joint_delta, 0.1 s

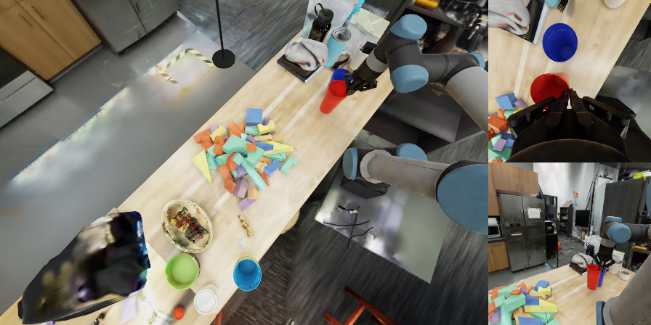R joints -241 -115 133 -110 -86 19, 277 -189 201, 8 1 -100, -98 -18 -8, 3. Camera 407 477 917, 14 -26 -95, -88 -47 0

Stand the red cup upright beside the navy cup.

R500516528457500500497
